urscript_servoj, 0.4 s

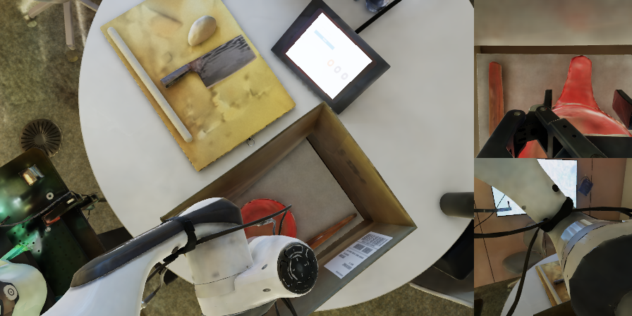R joints -22 25 2 -114 -7 125 -19, 504 -208 171, -26 0 -97, -3 100 1, 65. Camera 555 -66 933, 11 7 -99, 85 -53 5
servoj([-0.3923, 0.4448, 0.0402, -1.9827, -0.1139, 2.1846, -0.3250])
rq_move(63)

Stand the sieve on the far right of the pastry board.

servoj([-0.3889, 0.4641, 0.0377, -1.9972, -0.1220, 2.2161, -0.3033])
rq_move(64)
